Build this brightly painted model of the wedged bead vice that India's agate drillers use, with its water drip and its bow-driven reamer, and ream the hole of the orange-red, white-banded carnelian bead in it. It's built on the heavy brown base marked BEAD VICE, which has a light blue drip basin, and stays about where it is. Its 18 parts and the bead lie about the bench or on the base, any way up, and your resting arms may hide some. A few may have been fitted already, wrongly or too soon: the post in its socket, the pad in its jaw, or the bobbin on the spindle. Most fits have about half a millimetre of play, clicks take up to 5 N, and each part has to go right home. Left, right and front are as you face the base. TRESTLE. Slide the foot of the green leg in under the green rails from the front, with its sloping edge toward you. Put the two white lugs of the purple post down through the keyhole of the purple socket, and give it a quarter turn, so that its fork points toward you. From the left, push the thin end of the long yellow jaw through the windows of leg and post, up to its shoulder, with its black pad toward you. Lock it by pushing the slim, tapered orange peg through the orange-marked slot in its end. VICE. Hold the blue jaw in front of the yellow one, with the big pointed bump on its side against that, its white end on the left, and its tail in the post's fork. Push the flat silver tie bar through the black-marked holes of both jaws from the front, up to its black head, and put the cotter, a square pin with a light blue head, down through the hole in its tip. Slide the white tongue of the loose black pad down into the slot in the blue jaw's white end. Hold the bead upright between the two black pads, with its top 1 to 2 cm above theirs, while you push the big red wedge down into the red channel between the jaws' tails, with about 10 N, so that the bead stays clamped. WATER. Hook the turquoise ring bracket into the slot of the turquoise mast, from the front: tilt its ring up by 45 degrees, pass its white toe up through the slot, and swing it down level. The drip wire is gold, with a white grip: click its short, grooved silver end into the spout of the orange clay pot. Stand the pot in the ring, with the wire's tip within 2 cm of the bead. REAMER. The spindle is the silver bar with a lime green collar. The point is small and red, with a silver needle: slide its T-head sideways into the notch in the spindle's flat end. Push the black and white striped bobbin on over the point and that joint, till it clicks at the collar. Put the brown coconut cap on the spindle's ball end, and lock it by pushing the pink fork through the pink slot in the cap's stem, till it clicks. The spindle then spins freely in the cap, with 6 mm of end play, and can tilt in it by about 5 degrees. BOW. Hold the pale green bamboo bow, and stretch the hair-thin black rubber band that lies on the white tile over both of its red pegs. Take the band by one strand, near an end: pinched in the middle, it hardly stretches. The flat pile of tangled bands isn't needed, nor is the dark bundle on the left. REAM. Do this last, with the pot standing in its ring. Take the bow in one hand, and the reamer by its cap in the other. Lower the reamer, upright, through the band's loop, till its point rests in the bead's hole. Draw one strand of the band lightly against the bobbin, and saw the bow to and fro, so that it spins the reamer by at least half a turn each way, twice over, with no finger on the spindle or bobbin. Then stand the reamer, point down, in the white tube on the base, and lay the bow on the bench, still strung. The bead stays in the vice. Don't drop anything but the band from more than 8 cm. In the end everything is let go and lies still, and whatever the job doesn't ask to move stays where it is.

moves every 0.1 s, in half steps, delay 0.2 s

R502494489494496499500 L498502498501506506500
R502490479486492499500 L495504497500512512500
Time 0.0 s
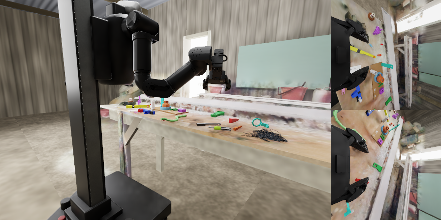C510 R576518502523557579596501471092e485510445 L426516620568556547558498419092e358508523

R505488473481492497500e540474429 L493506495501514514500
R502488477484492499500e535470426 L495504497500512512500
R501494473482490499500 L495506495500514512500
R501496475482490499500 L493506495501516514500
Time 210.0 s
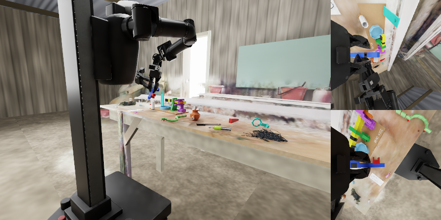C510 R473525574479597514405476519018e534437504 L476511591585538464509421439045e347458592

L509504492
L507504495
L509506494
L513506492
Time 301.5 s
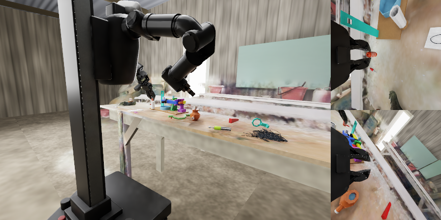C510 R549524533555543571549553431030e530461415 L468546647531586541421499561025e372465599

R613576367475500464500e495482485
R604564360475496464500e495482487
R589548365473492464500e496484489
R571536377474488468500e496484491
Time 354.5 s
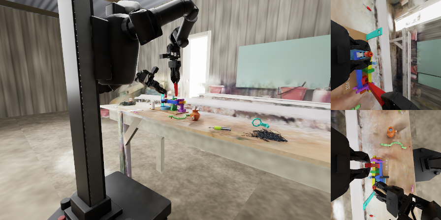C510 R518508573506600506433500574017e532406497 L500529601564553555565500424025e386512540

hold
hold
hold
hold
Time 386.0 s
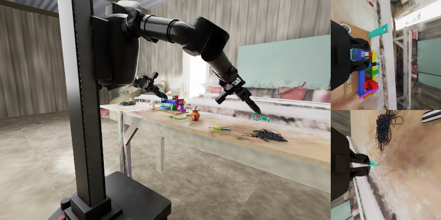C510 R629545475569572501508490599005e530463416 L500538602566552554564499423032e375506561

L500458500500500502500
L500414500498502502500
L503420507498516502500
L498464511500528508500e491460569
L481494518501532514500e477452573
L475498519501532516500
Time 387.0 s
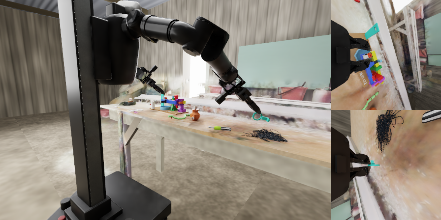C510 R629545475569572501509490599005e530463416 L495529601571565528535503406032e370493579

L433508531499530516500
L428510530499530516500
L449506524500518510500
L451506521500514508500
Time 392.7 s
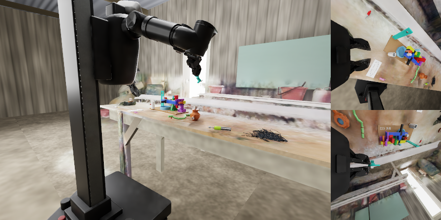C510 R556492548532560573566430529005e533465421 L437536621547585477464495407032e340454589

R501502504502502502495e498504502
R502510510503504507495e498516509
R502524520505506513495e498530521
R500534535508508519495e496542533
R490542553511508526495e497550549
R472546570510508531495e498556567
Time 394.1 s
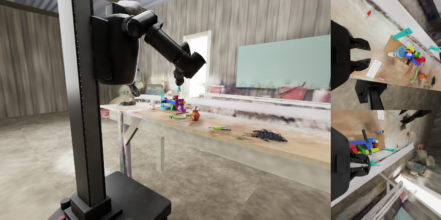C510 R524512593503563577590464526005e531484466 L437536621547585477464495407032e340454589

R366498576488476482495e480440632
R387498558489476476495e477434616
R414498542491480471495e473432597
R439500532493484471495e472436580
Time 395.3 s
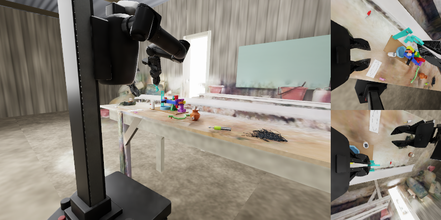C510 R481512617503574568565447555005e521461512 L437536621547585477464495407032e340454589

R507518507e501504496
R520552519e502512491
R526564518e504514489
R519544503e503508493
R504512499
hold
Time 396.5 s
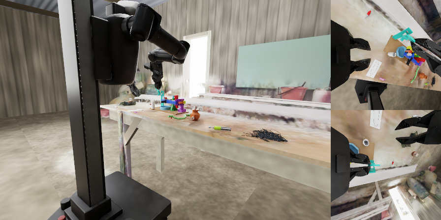C510 R484520621503574568565447555005e522463511 L437536621547585477464495407032e340454589

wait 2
R500500500500498500495
hold
R504498501
R505496503
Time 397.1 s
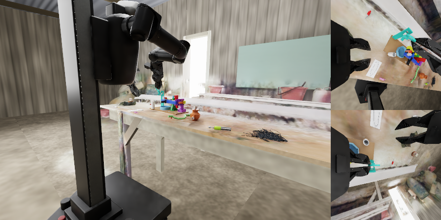C510 R485520621503574568565447555006e522462511 L437536621547585477464495407032e340454589

R507496507
R505498505
R507498503e505484503
R505498505e505480503
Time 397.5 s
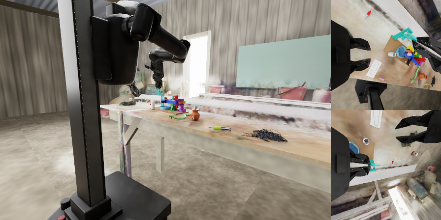C510 R486519621503574568565447555006e523461511 L437536621547585477464495407032e340454589

R512496508
R507498505
hold
hold
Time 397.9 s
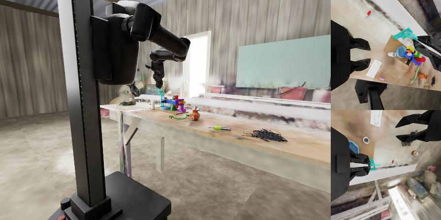C510 R487519622503574568565447555006e523459511 L437536621547585477464495407032e340454589

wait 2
R502500502507498493495
R504500501515498485495
R495510495519498480495
R493514493518498476495
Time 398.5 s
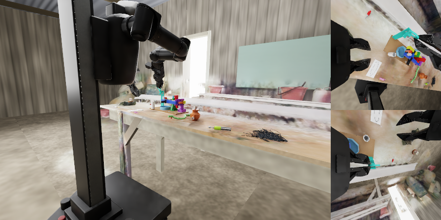C510 R488518623505571571562442553006e523460511 L437536621547585477464495407032e340454589

R493514493518500478495
R491514494517500481495
R493514495517500481495
R493514495515500481495
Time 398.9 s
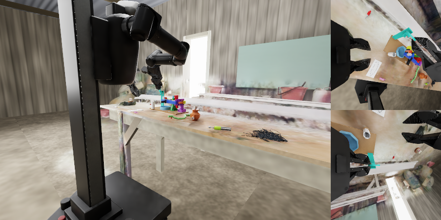C510 R487520622515559580551427544006e522465509 L437536621547585477464495407032e340454589

R493514493515500481495
R493514493515500481495
R493516495515500483495
R495518495513500483495
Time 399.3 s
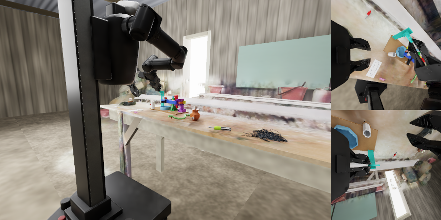C510 R486522622523546586540415535005e519471508 L437536621547585477464495407032e340454589

R495518495512498486495e486514501
R493518495512498486495e486514501
R497512496506500491495
R495512497505500493495
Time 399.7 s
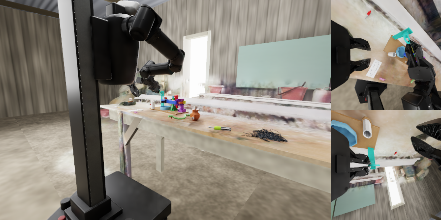C510 R486525621527534590530408525006e516475508 L437536621547585477464495407032e340454589

R498508498508500490495
R493514495508500490495
R495514495506500491495
R495514497506500491495
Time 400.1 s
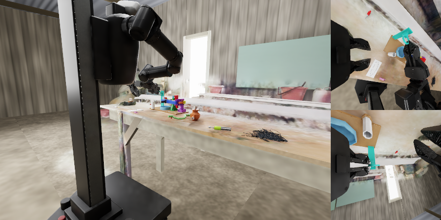C510 R485526621529526592523405520006e514478508 L437536621547585477464495407032e340454589

R496512499508500490495
R498510498505500493495
R498510498505500493495
R498512498506500491495
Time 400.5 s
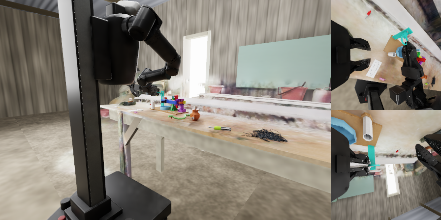C510 R485528621531519593517402514006e511481507 L437536621547585477464495407032e340454589

R498514498508500488495
R500512498505500493495
R500512498507500493495
R500512498510500488495e476526490
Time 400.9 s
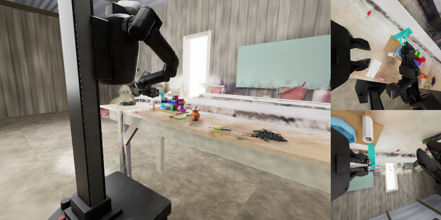C510 R485529620532511594510401509005e508483507 L437536621547585477464495407032e340454589

R500514500511502484495e470530489
R502510500508502490495
R502506500
R502504500
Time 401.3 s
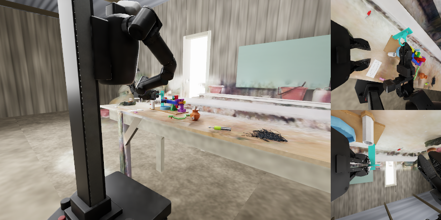C510 R484530620532501595501400501005e504487506 L437536621547585477464495407032e340454589

R502504500
R502504500
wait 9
R502502500500500500517
R502502500500500500517
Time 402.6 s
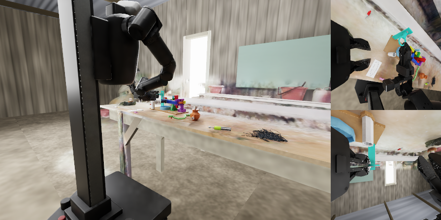C510 R484531620532500595500400500005e503488506 L437536621547585477464495407032e340454589

R502502500498500500515
R500502500500500500506
hold
hold
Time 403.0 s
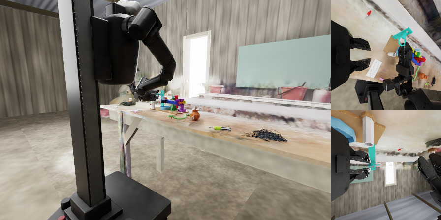C510 R485531620532501595500400501021e503488506 L437536621547585477464495407032e340454589

hold
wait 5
R496500491
R495500483
R496502480
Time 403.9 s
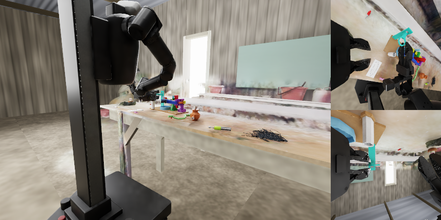C510 R484531620532500595500400500021e503488505 L437536621547585477464495407032e340454589

R499502482
R497502484
R499502486
R500502490
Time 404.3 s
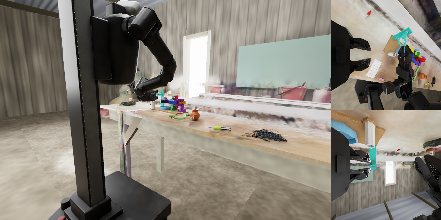C510 R483531617532500595500400500021e504489504 L437536621547585477464495407032e340454589

R500502490
R500500490
R500502490e499512486
R500502490e499514484
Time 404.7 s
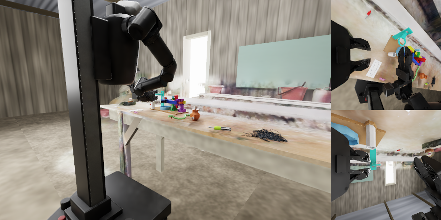C510 R482531615532500595501400500021e504490503 L437536621547585477464495407032e340454589

R502506487
R502502491
R502500491
R502498491
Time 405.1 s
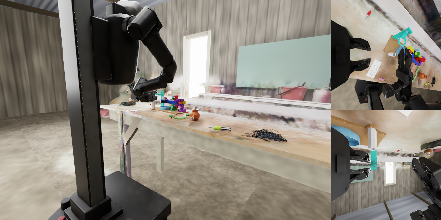C510 R481531613532500595500400500021e504492500 L437536621547585477464495407032e340454589

R502500491
R502500491
R502500491
R502500491
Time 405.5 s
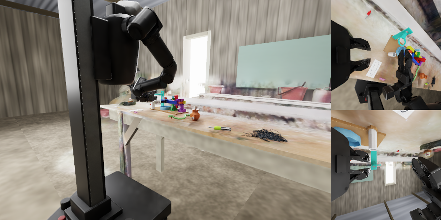C510 R481531611532500595500400500021e505492500 L437536621547585477464495407032e340454589

R501500494
R503502495
Re499508492
R504500499e499506492
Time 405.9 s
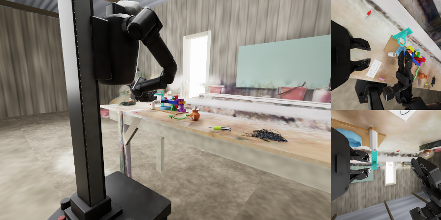C510 R480531610532500595501400500021e505492499 L437536621547585477464495407032e340454589

R504504499
R506500499
R504498501
hold
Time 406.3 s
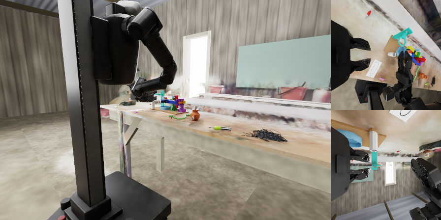C510 R480531610532500595501400500021e505493498 L437536621547585477464495407032e340454589

hold
hold
hold
R500500500498500500540
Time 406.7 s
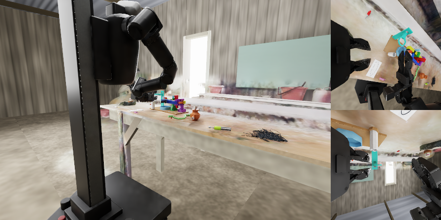C510 R481531610532500595500400500021e505493498 L437536621547585477464495407032e340454589

R500500498498500500540
R500500500500500500540
R500500500500500500531
R500500500500500500519
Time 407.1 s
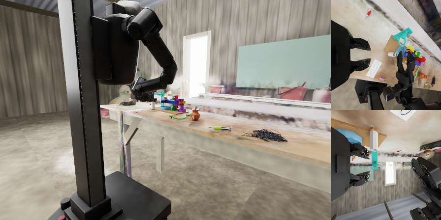C510 R481531610532501595500400501055e505493498 L437536621547585477464495407032e340454589

R498500500500500500510
hold
hold
hold
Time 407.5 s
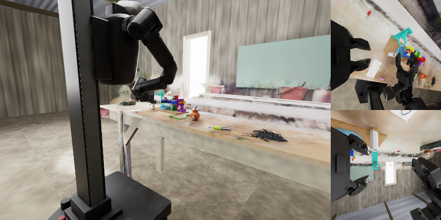C510 R481531610532501595500400501079e505493498 L437536621547585477464495407032e340454589

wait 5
R502502498e501502496
R504512491497500507500e507510480
R511522484494498513500e513518461
R516530475493498516500e518524444
R520532468491498516500e518526432
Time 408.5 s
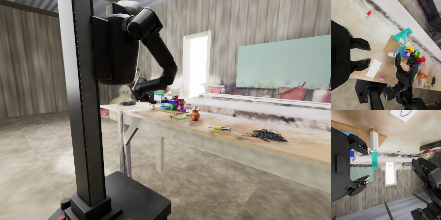C510 R481532609532503595503400502079e505494495 L437536621547585477464495407032e340454589

R521530461488496514500e518526421
R526526454488496510500e519522415
R527524450487496507500e514518414
R524520453488496502500e514512420
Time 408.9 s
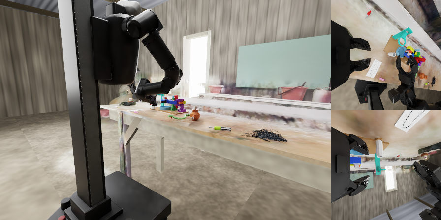C510 R485538603528512595513401509079e509499482 L437536621547585477464495407032e340454589

R522514455490496500500e511506431
R518510464492496500500e510502445
R512506477494498499500e506500464
R504502491e501500486
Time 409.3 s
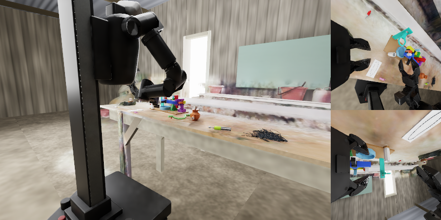C510 R489541594525520595513402517079e511501467 L437536621547585477464495407032e340454589

hold
hold
hold
hold
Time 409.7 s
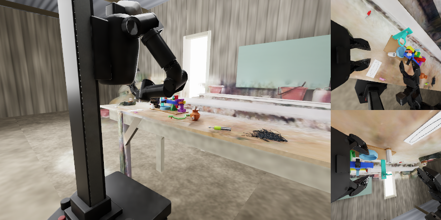C510 R490542592524522595513403519079e512502463 L437536621547585477464495407032e340454589

R502500498e503500493
R500500492496498501500e503500483
R501504482492494501500e502500467
R501504471490492502500e503500451
R507508460488492500500e501498441
R509508451485492495500e499494431
